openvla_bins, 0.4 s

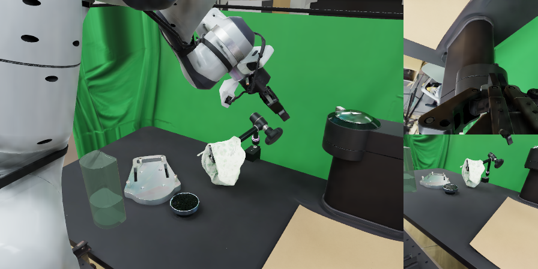R 231 -53 856, 66 70 29, 3 -41 91, 0. Camera 635, 0 -90 -44

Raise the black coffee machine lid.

178 123 168 127 165 119 1
